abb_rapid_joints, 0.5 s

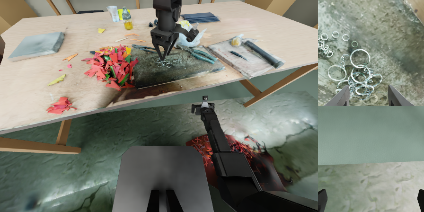R joints 1 9 0 -82 0 0 25, 562 -283 -289, 83 -10 -54, -1 -99 17, 99. L joints 106 -7 -111 64 91 -66 -66, 590 -1 68, 0 0 -100, -86 51 0, 41. Torso joints 200. Base. Camera 219 23 280, 50 0 -86, 0 -100 0
T_ROB_R: MoveAbsJ [0.9,9.1,-0.4,-82.4,0.5,-0.5,25.1], vmax, fine, tool0;
T_ROB_R: g_MoveTo 99.2;
T_ROB_L: MoveAbsJ [105.8,-7.3,-111.0,64.2,90.6,-66.5,-66.3], vmax, fine, tool0;
T_ROB_L: g_MoveTo 40.7;
Set_torso [200.0];
Set_base [0.0,0.0,0.0];

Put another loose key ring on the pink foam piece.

T_ROB_R: g_MoveTo 99.8;
T_ROB_L: MoveAbsJ [105.4,-6.6,-110.9,63.5,90.4,-66.3,-66.2], vmax, fine, tool0;
T_ROB_L: g_MoveTo 41.4;
